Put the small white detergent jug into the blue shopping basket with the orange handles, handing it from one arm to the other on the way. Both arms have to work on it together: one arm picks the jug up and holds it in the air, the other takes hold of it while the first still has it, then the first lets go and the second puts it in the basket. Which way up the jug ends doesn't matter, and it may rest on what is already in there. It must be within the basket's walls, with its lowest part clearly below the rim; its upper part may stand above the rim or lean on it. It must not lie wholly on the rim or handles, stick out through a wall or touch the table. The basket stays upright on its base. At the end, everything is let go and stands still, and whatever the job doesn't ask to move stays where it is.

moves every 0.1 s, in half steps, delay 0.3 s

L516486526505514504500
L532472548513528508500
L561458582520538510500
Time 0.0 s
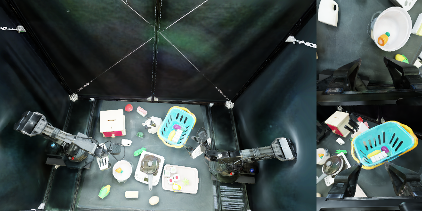C563 R556766329442556559577515562061 L439792302521597489529483406062

L577452600524548512500
L588468612525552514500
L589484616525554514500
L579500603523546511500
L570506587519540506500
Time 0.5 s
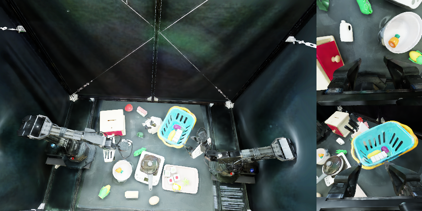C563 R556766329442556559577515562061 L449787319508600500496500400062

L546502551511522502500
L530494521505508496500
L518488504
L517486503501500494500
L517486500501500494500
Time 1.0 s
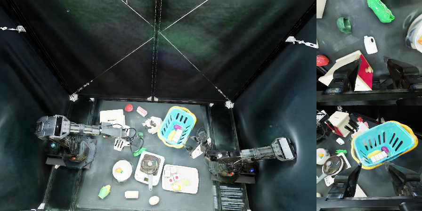C563 R556766329442556559577515562061 L459790335500599511470510405062

L516486501501500494500
L512488499
L506492498
L503494498
L502496499
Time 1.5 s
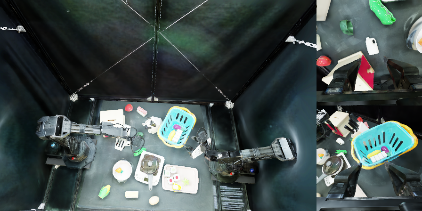C563 R556766329442556559577515562061 L460789336501599511470511405062

L502496499
hold
hold
hold
hold
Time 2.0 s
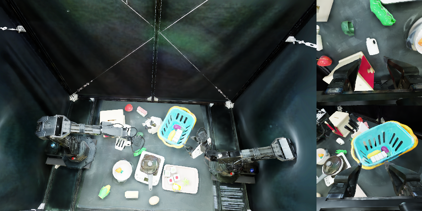C563 R556766329442556559577515562061 L461788336502599511470511405062

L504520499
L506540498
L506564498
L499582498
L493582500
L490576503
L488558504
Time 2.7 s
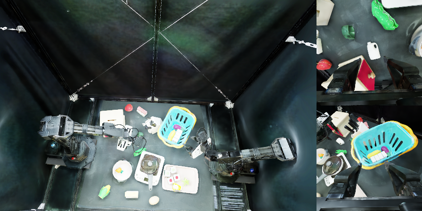C563 R556766329442556559577515562061 L464795336504599511471512405062

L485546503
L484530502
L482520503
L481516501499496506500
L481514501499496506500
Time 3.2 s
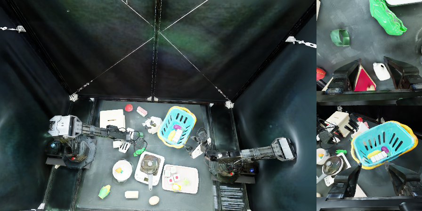C563 R556766329442556559577515562061 L465805336505599511469512406062

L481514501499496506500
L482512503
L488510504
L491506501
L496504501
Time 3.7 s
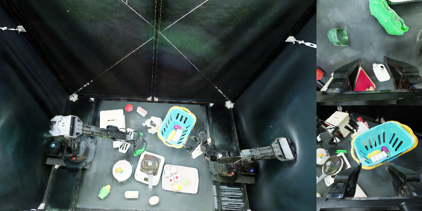C563 R556766329442556559577515562061 L464806336503599511470512405062

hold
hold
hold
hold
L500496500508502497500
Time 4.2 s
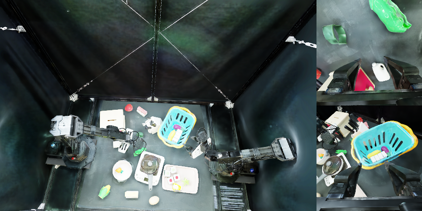C563 R556766329442556559577515562061 L463807336502599511471511405062

L498492501515502494500
L496488498524502492500
L497482492530502491500
L490484490524494492500
L483488490517484493500
L471494491505474496500
L463498490496468501500
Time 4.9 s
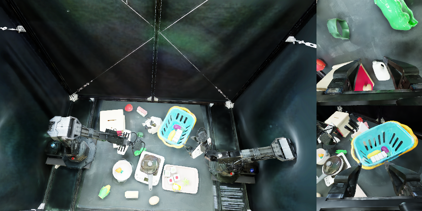C563 R556766329442556559577515562061 L461806337505596527477527407062

L462500488490472500495
L460500489488476501495
L468500493492486499500
L476500498494492499500
L489498498
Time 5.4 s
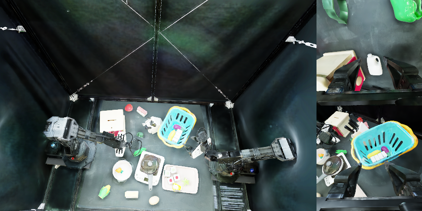C563 R556766329442556559577515562061 L453806334500597525497525403058

L494498499
hold
hold
hold
L503496500
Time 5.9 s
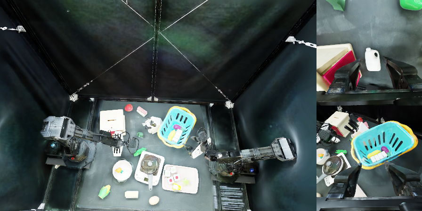C563 R556766329442556559577515561061 L449807334498597523501523403057

hold
hold
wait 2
L500500500500500500471
L500498500500500500471
L500500500500500500483
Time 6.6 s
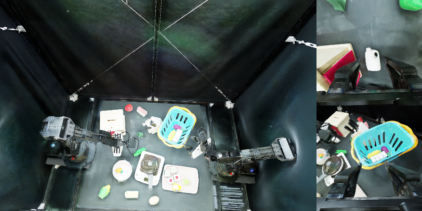C563 R556766329442556559577515561061 L450806334499597523501523403057

L502500499502500499489
L500500500500500500489
L500500500500500500489
R482492503485502506500 L500468490498502497490
R465486503472502513500 L502436482497502492490
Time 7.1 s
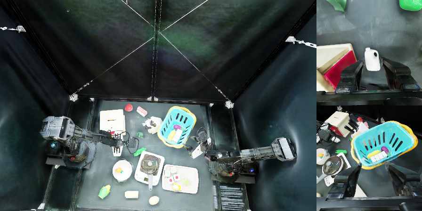C563 R556766329442556559577515561061 L450806334499597523501523403040

R441472508455504523500 L509400474496504488490
R426462507442506529500 L522376469494506482490
R419456507437506533500 L559380475490510475490
R419454507439508534500 L586392485489510471490
R419452507439508534500 L616408498487510468490
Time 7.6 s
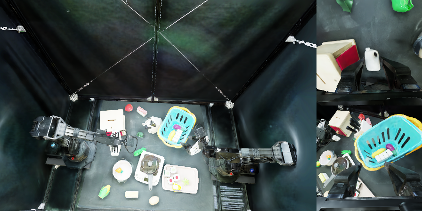C563 R549764330439564546576534555061 L449792332504598521502521402040

R419452507439510534500 L633414507486508463490
R415448509437510536500 L644418515485508462490
R413444509434510538500 L647420515485508462490
R411440510431510537500 L645422514485508462490
R411440510431510537500 L645420514485508462490
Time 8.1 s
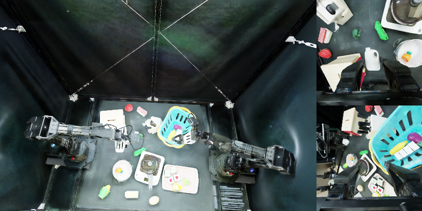C563 R534758331428566520569566531061 L471773331528596510496511401040

R423442509442510532500 L629428511485506466490
R434446508452508529500 L613434510488504469490
R456456504472504520500 L572454507492502479490
R476468505488502514500 L540472504496502488490
R490472503497500510500 L521482502500500493490
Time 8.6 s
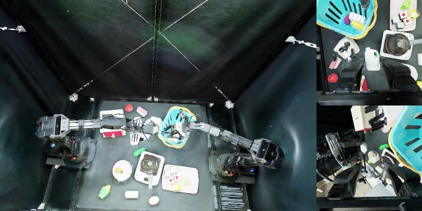C563 R518751333416553497553584491061 L497759334549587498492502400040

R492476503500500507500 L517484503501500494490
R494476505502500506500 L514484502501500494490
R494476505503500508500 L513486501
R495480504502500506500 L511490502
R498486501 L507494500
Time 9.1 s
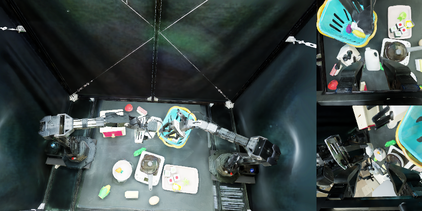C563 R516750333414550494550585485061 L501757334552585497491501400040

R500492500 L503496498
R500494500
R499494498
hold
hold
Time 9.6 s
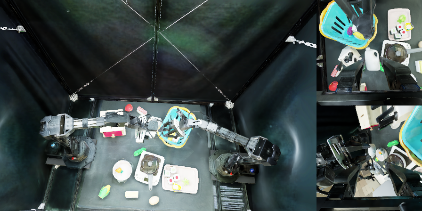C563 R516748334413548494549586486061 L502756334554584497492501400040

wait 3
R486510501
R474522501
R456534500
R443544496
R444542494499498498490
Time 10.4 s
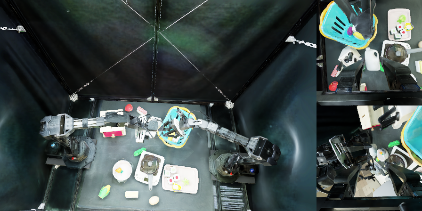C563 R514748334412547495547587486061 L502756334554584497492501400040

R448536493499498498490
R461526494500500500491
R471520494
R484514494
R492508496
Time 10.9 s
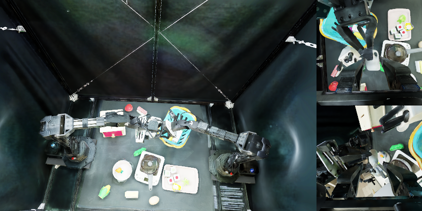C563 R503754334412547495547587486050 L502756334554584497492501400040

R496506495
R498506494
R497508492
R497508492
R499506496
R500504497
hold
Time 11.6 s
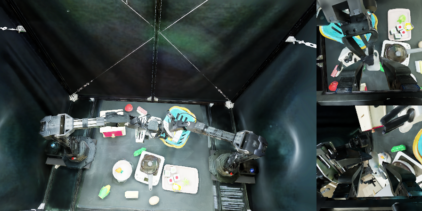C563 R501756334412547495547587486049 L502756334554584497492501400040

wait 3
R501502502500500497464
R501502502500500497464
R500500500500500500477
R500496500500500500489
R499496498500500500489
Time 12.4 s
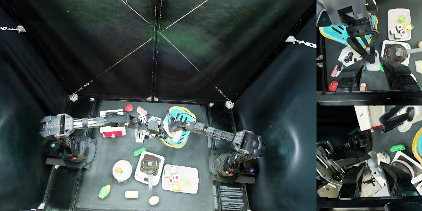C563 R501757334412548495548586486025 L502756334554584497492501400040

R499498498500500500489
R500496500
hold
R500496500
hold
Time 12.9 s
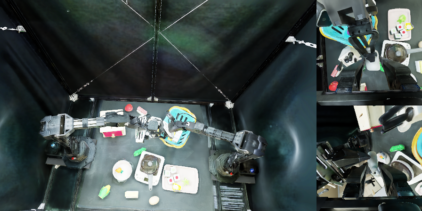C563 R501757334413548495549586486025 L502756334554584497492502400040

R498496501
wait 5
L500500500500500500523
L500500503500500500523
L500500500500500500516
hold
hold
R503504500
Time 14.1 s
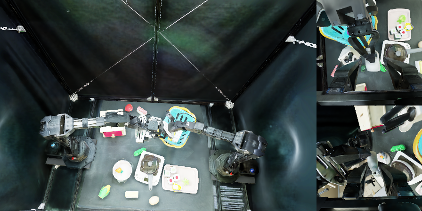C563 R501756334412548495548587486025 L502756334554584497492501400061

hold
R528494505499502491490 L487484502
R553480506497506485490 L475466503
R579480517496510471490 L451452503
R593492527497512458490 L435448510
R593512537499514444490 L414464515
R588516543500516438490 L399486514
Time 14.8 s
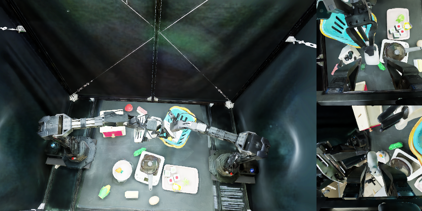C563 R507753334416555495554582481025 L499751334554584496491501400061

R585518547499518437490 L407500511
R584518548499518437490 L417506508
R584522548496520436490 L449512505
R584526545495520435490 L475516503
R584524545493522436490 L490520500
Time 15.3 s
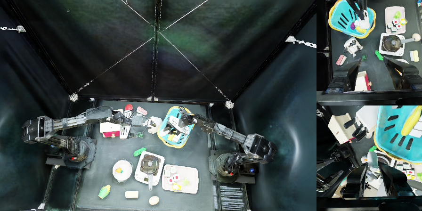C563 R526756340448585500581550469025 L481744336556583497491502400061

R584522545493522436490 L494518502
R574520541494518443490 L494516502
R564516538494516450490 L496518501
R539510524496512471490 L496514501
R521506515499508486490 L498510501
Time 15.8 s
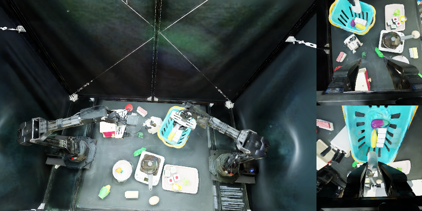C563 R543760348492600499589507456025 L478744336555583497491502400061

R510504510501506494490 L501506502
R506504508 L500504500
R504504509
R505504506
R505500506
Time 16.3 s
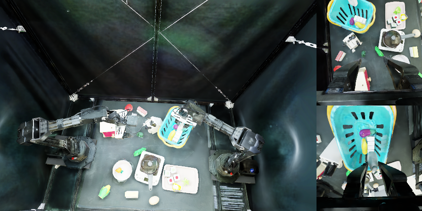C563 R547761350503600497588496453025 L477745336554584497492502400061

R504500505
hold
hold
hold
hold
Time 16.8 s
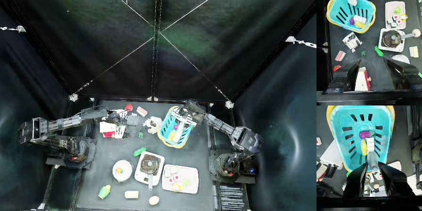C563 R548762351504600498587495451025 L477745336554584497492502400061

R500526500
R502550499
R504584499
R508604497
R509606496
R506602495
R509584496
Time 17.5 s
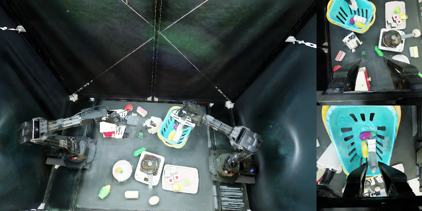C563 R547773352504600498587496451025 L477745336554584497492502400061

R508570494
R508550494
R508536494
R510522493
R510514493
